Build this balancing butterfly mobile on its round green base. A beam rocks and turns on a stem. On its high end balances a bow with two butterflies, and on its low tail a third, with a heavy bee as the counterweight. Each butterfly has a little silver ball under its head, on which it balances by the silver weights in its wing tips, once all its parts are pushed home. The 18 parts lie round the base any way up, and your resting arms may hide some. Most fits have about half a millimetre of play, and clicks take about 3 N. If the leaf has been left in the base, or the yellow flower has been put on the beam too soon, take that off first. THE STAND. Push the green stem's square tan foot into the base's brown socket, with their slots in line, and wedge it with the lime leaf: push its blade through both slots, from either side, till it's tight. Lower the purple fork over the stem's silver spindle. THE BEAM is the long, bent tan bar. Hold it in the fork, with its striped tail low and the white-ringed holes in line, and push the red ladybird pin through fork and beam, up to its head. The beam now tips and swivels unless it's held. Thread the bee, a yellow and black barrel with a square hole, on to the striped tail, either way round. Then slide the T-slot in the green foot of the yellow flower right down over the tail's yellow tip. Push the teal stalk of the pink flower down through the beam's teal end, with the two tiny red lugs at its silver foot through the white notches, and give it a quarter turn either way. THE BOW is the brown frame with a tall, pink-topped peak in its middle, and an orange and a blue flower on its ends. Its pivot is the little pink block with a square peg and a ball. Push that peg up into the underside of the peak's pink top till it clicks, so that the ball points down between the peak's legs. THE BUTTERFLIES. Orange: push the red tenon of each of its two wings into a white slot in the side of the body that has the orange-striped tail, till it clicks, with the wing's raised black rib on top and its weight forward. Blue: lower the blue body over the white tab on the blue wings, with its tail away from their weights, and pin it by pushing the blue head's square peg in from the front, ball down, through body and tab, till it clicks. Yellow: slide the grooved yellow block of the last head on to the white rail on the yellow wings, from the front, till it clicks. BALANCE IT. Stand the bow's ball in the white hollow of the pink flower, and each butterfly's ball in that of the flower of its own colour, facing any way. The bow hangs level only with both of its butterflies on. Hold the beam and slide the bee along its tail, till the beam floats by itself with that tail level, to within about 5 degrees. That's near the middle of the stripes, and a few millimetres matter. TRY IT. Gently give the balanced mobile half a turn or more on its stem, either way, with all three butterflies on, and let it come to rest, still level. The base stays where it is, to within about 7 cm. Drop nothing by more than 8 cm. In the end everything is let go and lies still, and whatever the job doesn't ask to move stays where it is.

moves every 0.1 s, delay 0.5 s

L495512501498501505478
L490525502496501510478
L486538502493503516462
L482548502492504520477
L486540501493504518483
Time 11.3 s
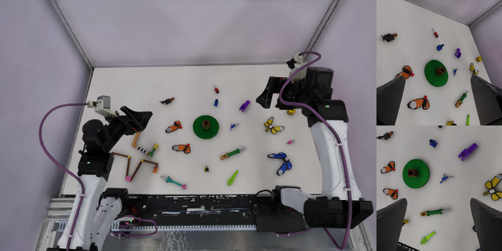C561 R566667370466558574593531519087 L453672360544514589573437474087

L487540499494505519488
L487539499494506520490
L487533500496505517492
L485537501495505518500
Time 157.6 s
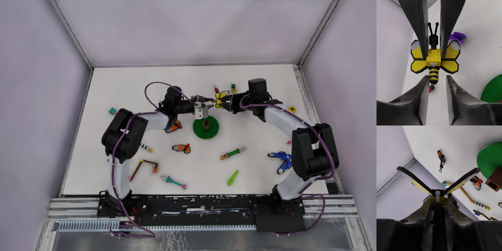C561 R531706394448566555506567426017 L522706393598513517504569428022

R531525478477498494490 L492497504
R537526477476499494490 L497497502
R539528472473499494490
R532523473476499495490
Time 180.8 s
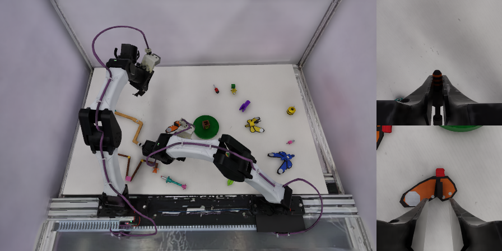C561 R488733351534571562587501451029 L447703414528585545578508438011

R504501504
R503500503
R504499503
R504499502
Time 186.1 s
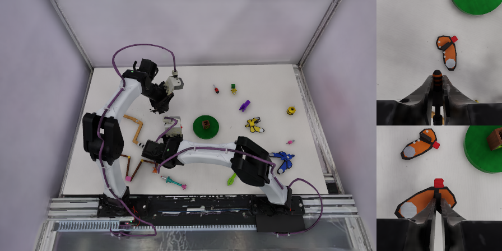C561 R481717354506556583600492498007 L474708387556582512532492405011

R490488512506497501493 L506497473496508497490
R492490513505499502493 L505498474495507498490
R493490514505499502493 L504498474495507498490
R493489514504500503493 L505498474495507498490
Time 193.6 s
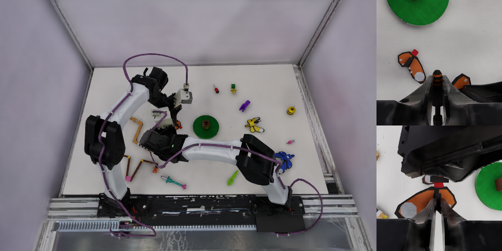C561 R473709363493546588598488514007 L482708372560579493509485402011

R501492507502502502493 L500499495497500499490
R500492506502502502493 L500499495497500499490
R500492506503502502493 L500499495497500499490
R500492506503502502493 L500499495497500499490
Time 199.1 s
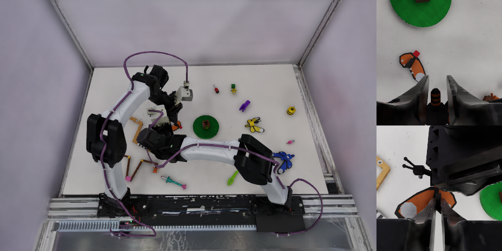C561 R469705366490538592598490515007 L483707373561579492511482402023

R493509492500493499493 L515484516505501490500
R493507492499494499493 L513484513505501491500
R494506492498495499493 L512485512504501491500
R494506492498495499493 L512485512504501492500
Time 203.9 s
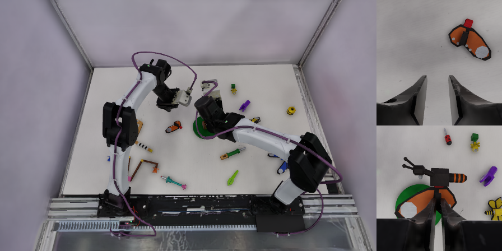C561 R524696384504548587598483505007 L474720395538592494465508407028

R517496509495501504493 L500505479497510509500
R511493508497501504493 L497505481497508508500
R507493508498501505493 L495508483497505507500
R505494508498501505493 L493511486497503506500
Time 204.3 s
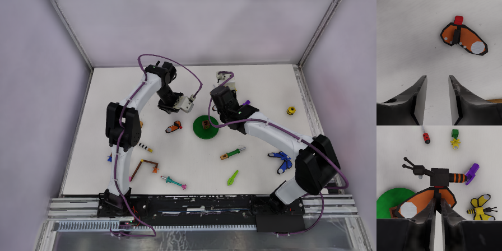C561 R537696388509554584599485499007 L477721391529595490452506413028

R504495509498501505493 L494513487497501505500
R504495510498502505493 L496512491499501503500
R504497510498503505493 L497511493
R503499510498503505493 L498511493
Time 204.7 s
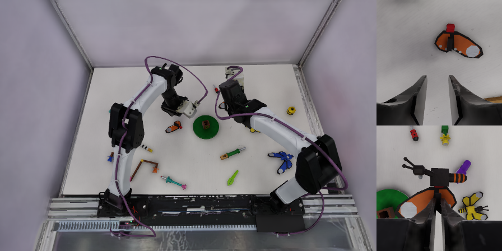C561 R541695390510557582599487497007 L478722388525596488446504416028

R502503508497502505493 L498507494
R501506506497501503493 L498504495
R499507505497501502493 L498501495
R498507505497500502493 L497499495
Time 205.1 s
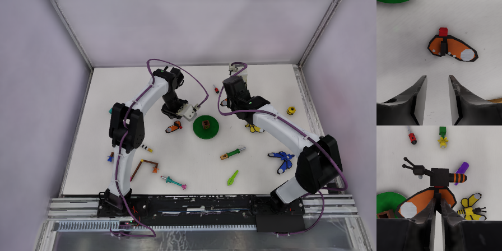C561 R543693392509557581599490496007 L478726387523596486445501416028

R498507505 L497499494
R498507505 L496499493
R498506505 L496499494
R499507503 L497496496
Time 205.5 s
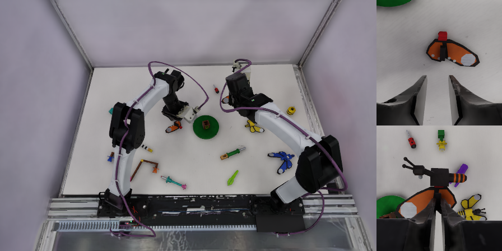C561 R544692393509558581600493494007 L478728387524596487445502417028

R499505501 L499493500
L500492501
L500494501
L500497500
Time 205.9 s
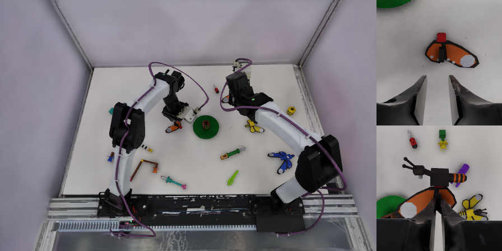C561 R543693394508559580600494494007 L478729385522596485444499417028

hold
L500502499
L500502499
L500502499
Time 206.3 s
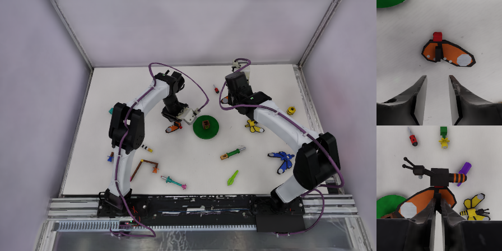C561 R543694394508560580600494494007 L478727385522597487444501417028

L500502499
L500502499
L500502499
L500502499
L500502500
L500502499
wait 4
L502510498
L503516497
L505520497499500500500
L506518500
L506515503
L505516503
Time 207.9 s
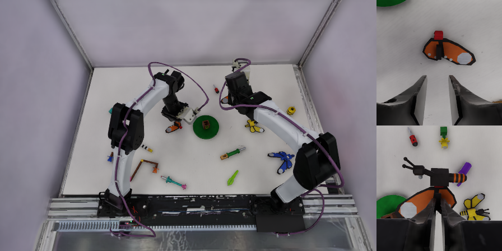C561 R543694394508560580600494494007 L477728385521597486445500417028

L504516502
L504516502
L504517501
L504517501
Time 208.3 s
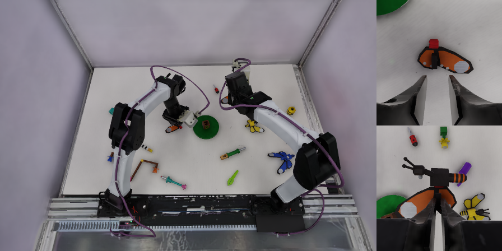C561 R543694394508560580600494494007 L478731383521597486444500417028

L503515501
L502513501
L502511501
L501510501
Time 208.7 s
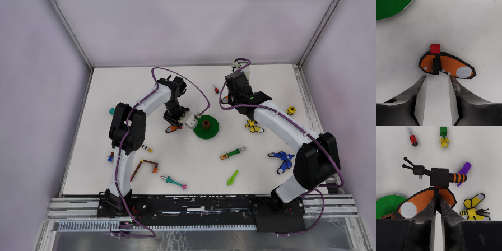C561 R543694394508560580600494494007 L479734383522597487444501417028

L501510501
L501510500
L501509500
L501505500
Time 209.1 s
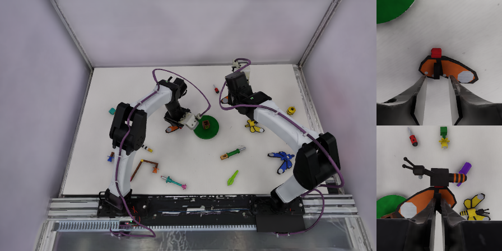C561 R543694394508560580600494494007 L480735383522597487445501417028

hold
hold
hold
L501499500499500499472
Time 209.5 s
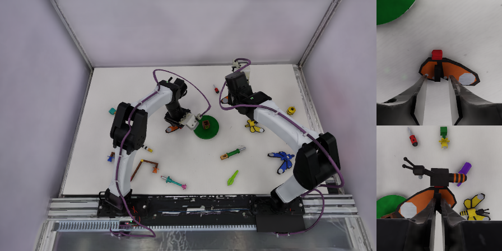C561 R543694394508560580600494494007 L480737383521597486445500417028

L501498500499500499472
L501499500500500499480
L501498500500500499494
L501499500500500499494
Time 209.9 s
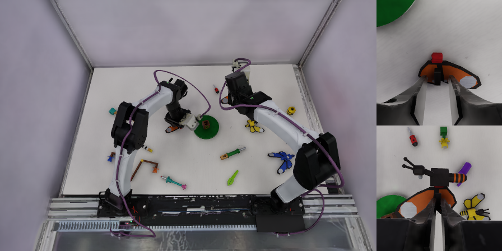C561 R543694394508560580600494494007 L480738383521597486445500417028

L500499500500500499494
hold
hold
hold
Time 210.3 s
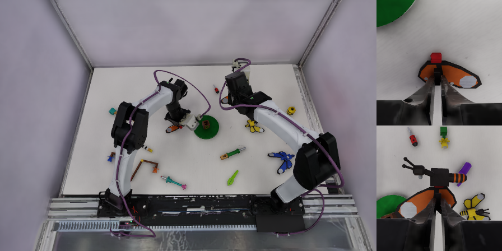C561 R543694394508560580600494494007 L480738383522597486445500417007

hold
R497502489501496499493 L500487500
R494504477502491499493 L500475499
R492507464503485498493 L513471492497503495493
R491509455503481497493 L527468488496507490493
R486507463503482498493 L529472487496507489493
R483509464503480499493 L536476481495510487493
R482513464502480499493 L539478478494511486493
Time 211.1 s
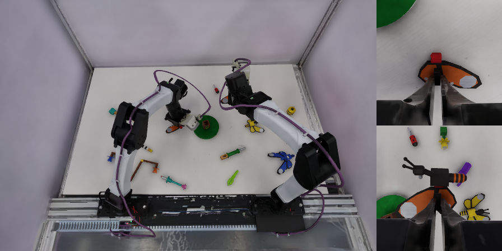C561 R544694393508559580600494495007 L480738383522596485445499417008

R484517464501481498493 L536479481495510486493
R483515462501480498493 L538479480495510485493
R483513461502479499493 L539480477494511484493
R485515464501481498493 L535481479494510485493
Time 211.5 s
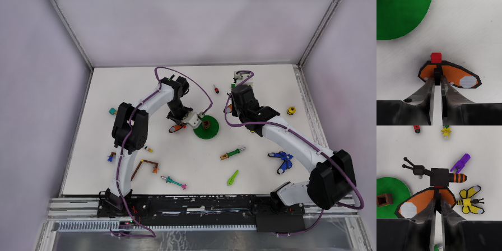C561 R544694380498555583599491508007 L488732379530593478440500420008

R485516461501480498493 L538479477494510484493
R484516460502479498493 L539478475493510483493
R485518463501480497493 L534481477494509485493
R486519460501480497493 L536478475493510484493
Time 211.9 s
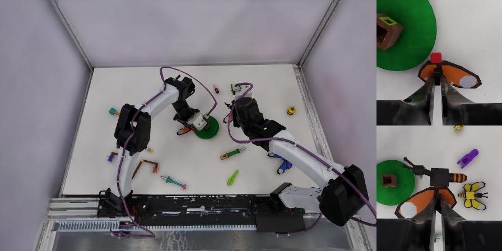C561 R542695371488553584597489521007 L496728374538588471435503424008

R485518460501480497493 L537477473492510483493
R487521462499481496493 L533478476493509484493
R489521464499482496493 L531480476493509485493
R492522469498485495493 L526482477493508487493
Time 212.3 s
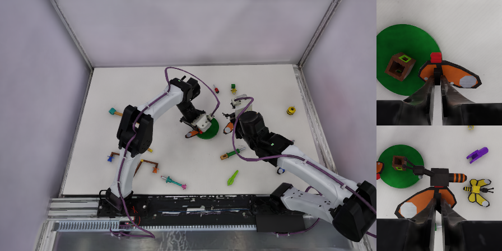C561 R540696360476550583593487535007 L506724368547580463430509430008

R493525470497486494493 L524482480494507488493
R493526472496487494493 L521483482494506489493
R495525478496489494493 L517486486495505491493
R496525480496491494493 L514488489496503494493
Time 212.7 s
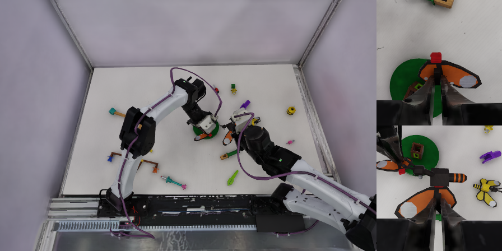C561 R538696351464545582587485547007 L515719361554571455426515435008

R496524482495491494493 L511489490497502496493
R496524482495491494493 L510490490498502497493
R497523484496492494493 L510489490499501497493
R497523483496492495493 L509487490
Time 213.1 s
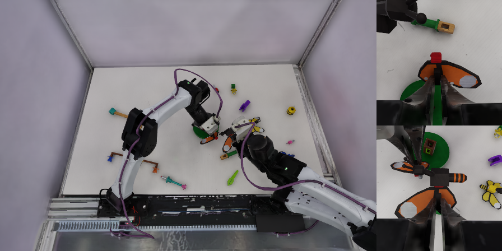C561 R536697345457543579582483554007 L521715356558564449424519438008

R496523483496492494493 L509486491
R498522485496493494493 L507486493
R498522489496495495493 L505486495
R500522491496496495493 L504486496500500497493
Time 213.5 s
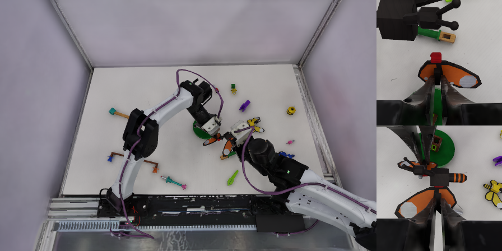C561 R535697342454544577580483558007 L523714354558562447423519439008

R500521492496496495493 L503486497500500497493
R500520493496496495493 L503486497500500497493
R499520493497496495493 L503486497500500497493
R499518493497496495493 L503487497
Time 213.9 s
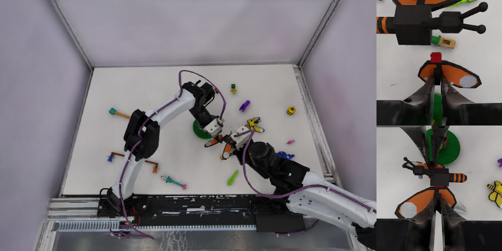C561 R535698339451544575577482561007 L524714353557562446423519439008

R498512495498497497493 L503488498
R498505497 L502489498
R498502499 L501493499
R499501500 L500497501
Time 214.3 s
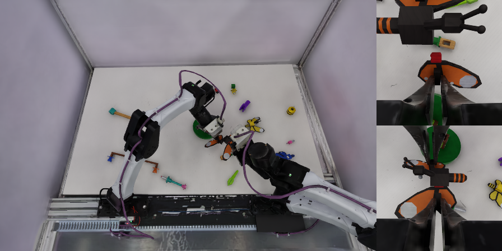C561 R535701339452546574576481562007 L524714352558561446423519439008

hold
hold
L500502501
L499503501
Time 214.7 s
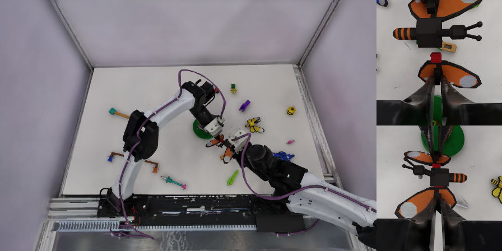C561 R535703338452548573575480563007 L525711352559560446423521439008

L499503501
L499503501
L500503501
L500503501
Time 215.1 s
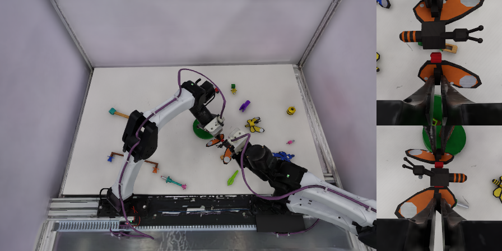C561 R535703338451549573575480564007 L525710352559560446424521439008

L500503501
L500503501
L500503501
L500502501
L500502501
L500502500
L499503500
L499504500
L499504500
L501504498495501499493
L502504496491502498493
L502504496492502498493
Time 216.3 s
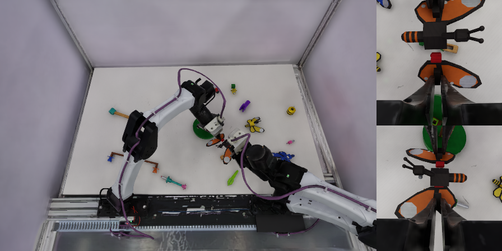C561 R535703338451549573575480564007 L525710352559560446423521439008

L502502496494502498493
L499499497496501498493
L500496499498500497493
L500497500498500497493
L500498500
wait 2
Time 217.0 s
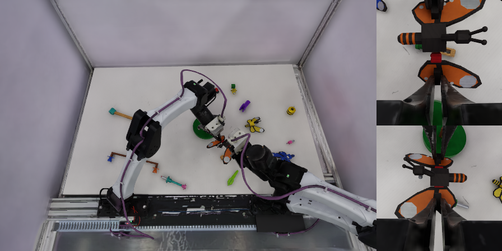C561 R535703338451548573575480563007 L526711351558557442423517439008

hold
hold
L499502499
L499502499
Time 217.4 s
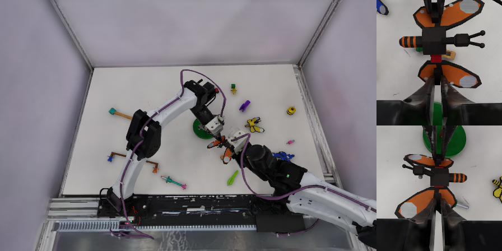C561 R535703338451548573575480563007 L526710351559555441423518439008

L499502499
L499502499
L499502499
L499502499
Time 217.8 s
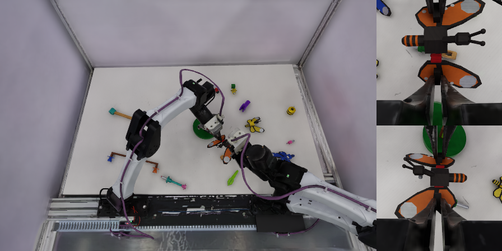C561 R535703338451548573575480563007 L526710351560554441423519439008

L499502499
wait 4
L501499499
L502498498
L502497497
L503497497
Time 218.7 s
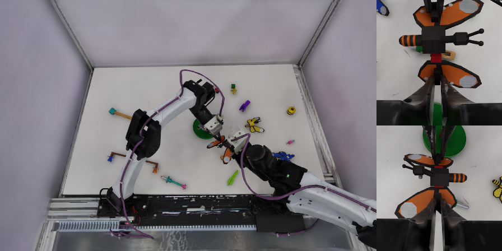C561 R535703338451548573575480563007 L526711350560554441423518439008

L504495496
L505493495
L505493496
L504493497
L504492498
L504492498
L505492498
L504492498
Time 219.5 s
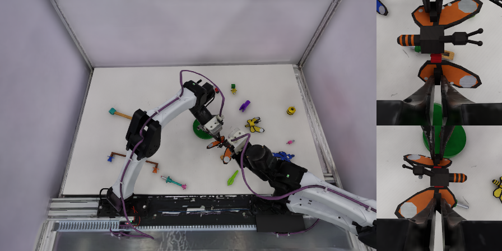C561 R535703338451548573575480563007 L526711350559554441423517438008

L504492498
L504492498
L502493499
L501493500
L500494501
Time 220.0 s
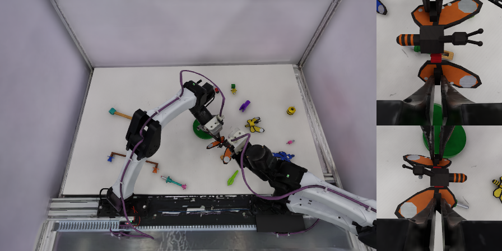C561 R535703338451548573575480563007 L526711350559554441423516438008

L500494501
L500495501
L501496500
L501496500
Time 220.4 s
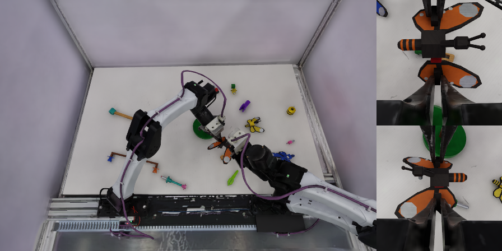C561 R535703338451548573575480563007 L527711349559555441423517438008

L501497500
L501497500
L501497500
R500502499 L501497500
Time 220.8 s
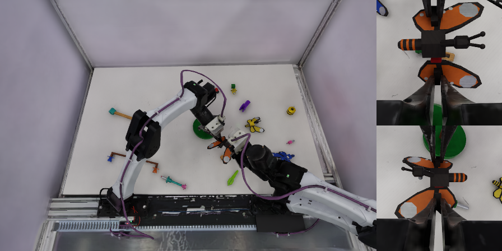C561 R535703338451548573575480563007 L526710350559555442423517438008

L501497500
L501497500
L501497500
L501497500
L501497500
L501497500
L500500502
L498502503
L498503504
L497505504
L496507505499500500493
L495508506
L496509504
L494511505500500504493
L495511505500500504493
L495511505500500504493
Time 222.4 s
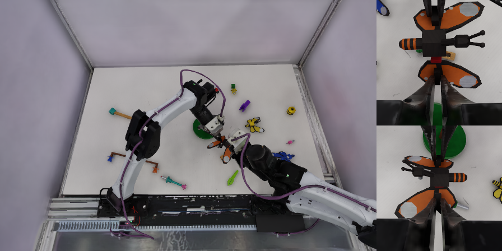C561 R535703338451548573575480563007 L526710350560554441423519439008

L495511505500500504493
L495512505500500504493
L496513505500500504493
R502501499 L496513504500500503493
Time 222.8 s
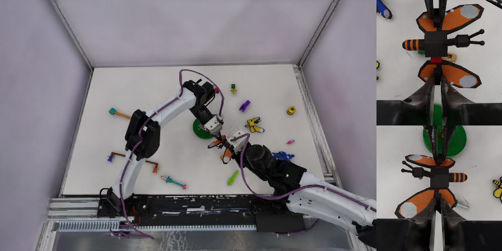C561 R535703338451548573575480564007 L526709350561553441423519439008

R502502499 L496514504500500503493
R502502499 L497514504500499503493
R502502499 L496513504500499504493
L497511503501499503493
